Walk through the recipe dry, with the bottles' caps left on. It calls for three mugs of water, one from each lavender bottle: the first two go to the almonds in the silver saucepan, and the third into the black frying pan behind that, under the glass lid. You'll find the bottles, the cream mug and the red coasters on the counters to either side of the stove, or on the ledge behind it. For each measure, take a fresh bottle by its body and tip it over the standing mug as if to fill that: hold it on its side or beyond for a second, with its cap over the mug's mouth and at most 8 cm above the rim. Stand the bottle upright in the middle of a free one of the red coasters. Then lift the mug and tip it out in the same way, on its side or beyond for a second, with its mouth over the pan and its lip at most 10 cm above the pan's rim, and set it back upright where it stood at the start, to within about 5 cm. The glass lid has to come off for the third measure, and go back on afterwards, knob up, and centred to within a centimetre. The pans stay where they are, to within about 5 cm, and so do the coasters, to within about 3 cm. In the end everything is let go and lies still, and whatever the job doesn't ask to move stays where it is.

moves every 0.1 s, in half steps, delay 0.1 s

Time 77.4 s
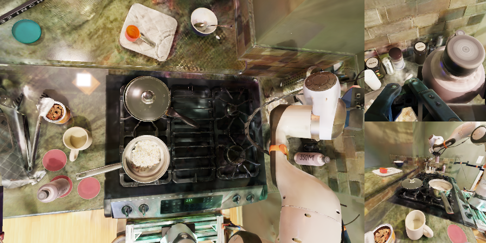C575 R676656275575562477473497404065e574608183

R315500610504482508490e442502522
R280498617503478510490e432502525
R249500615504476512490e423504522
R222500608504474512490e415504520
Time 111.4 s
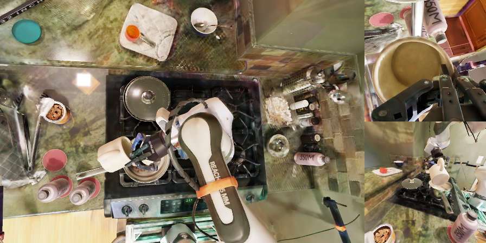C575 R491666238429555455534471411008e560595157

R471526528543470468492
R473530529543470468492
R475534530543468468492
R475538530541468467492
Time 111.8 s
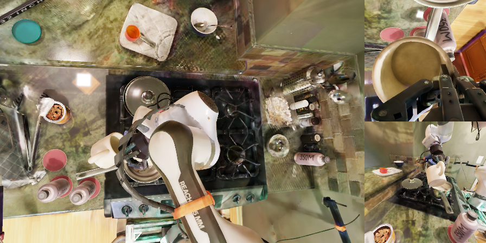C575 R486668241444573461541484410008e558595156

R475540530541468467492
R477544530539468467492
R478548533539466467492
R478552533538466464492
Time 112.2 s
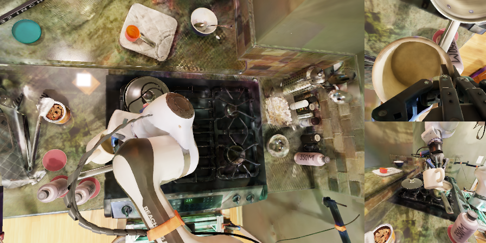C575 R482672244460587472550495414008e556594155

R476556534538466464492
R471562536536466464492
R460572537536464464492
R452580541534462463492
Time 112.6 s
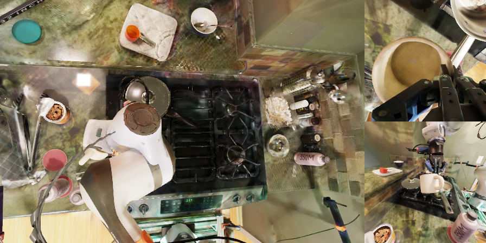C575 R477676247477596485562503422008e552595155

R442586539531460466492
R436590539530460468492
R452576536522466474492
R452576534522466474492
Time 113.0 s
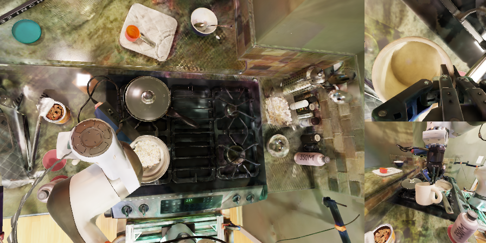C575 R468684250490599498574506433008e545595157

R450576536522462474492
R457566534519466475492
R452576528517466474492
R450586527517464474492
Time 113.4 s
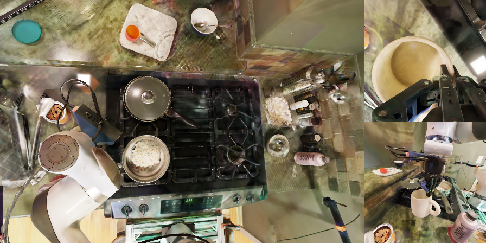C575 R460692252497600508582507444008e537597158

R452586528517464474492
R464594526515470475492
R475594525512476479492
R487588525508480482492
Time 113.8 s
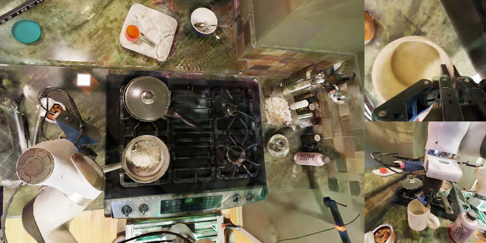C575 R452701252502599515589506455008e530600160

R496580524506482483492
R502564520503484484492
R507558517503488486492
R509554516503490486492
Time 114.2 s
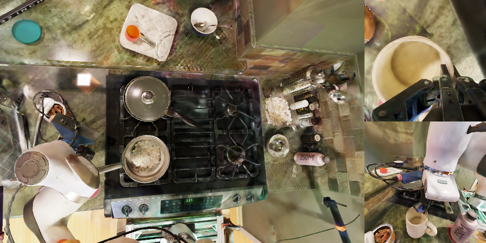C575 R449708253504598518591504458008e525602161

R510552514502490488492
R513554513500490487492
R513556511500490487492
R513556511500490487492
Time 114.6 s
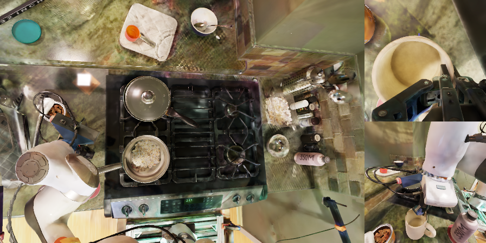C575 R449711254504598519591504459008e523603162

R514556509499490489492
R514550509499490489492
R514546507499492489492
R516540508499492489492
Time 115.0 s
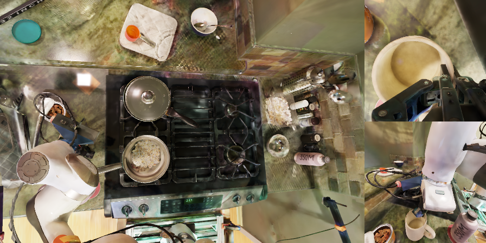C575 R449713254505598519591504459008e522604162

R516538508499492491492
R516538508499492491492
R516538508499492491492
R514534507499492491538
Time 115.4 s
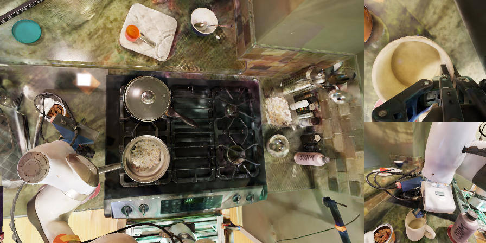C575 R449714254505598519592503460008e521604162

R510524508500494494538
R504512506499496496536
R503504503501498496526
R502502501501500498516
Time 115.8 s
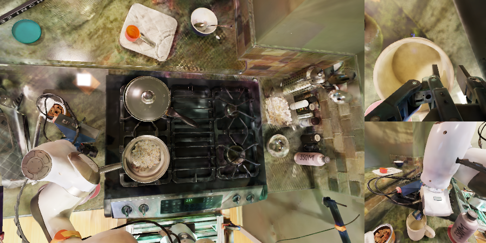C575 R451718255507598519593500463035e519605163

R500500500501500498506
hold
hold
hold
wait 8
